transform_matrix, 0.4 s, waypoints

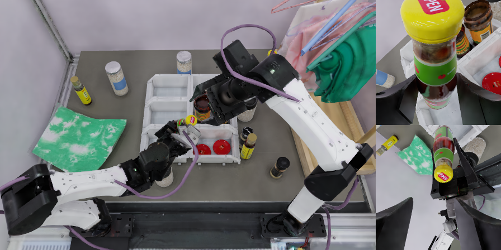R 243 -12 334, 28 41 -86, -77 -44 -46, 60. L 267 52 192, 90 -42 -14, -43 -76 -49, 51. Camera -166 7 969, 49 2 -87, 0 -100 -2
right matrix: 0.577 -0.766 0.285 0.243 -0.794 -0.444 0.414 -0.012 -0.191 -0.465 -0.865 0.334; gripper: 0.060
left matrix: -0.100 -0.432 0.896 0.267 -0.495 -0.760 -0.421 0.052 0.863 -0.486 -0.138 0.192; gripper: 0.051

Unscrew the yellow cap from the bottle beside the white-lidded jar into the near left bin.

right matrix: 0.598 -0.764 0.242 0.235 -0.779 -0.482 0.402 -0.009 -0.191 -0.429 -0.883 0.322
left gripper: 0.010
